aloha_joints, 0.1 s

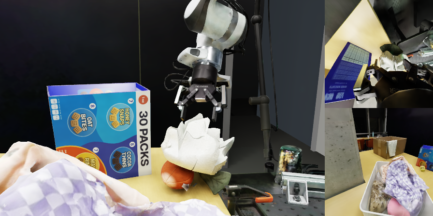R joints -66 26 12 -115 28 118 -134, 385 -357 134, 22 53 -82, -89 46 6, 89. Camera 538 471 357, -6 -97 -22, -100 6 0
[-1.159, 0.457, 0.216, -2.010, 0.493, 2.068, -2.338, 1.00]

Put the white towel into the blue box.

[-1.161, 0.457, 0.220, -2.016, 0.497, 2.081, -2.345, 1.00]
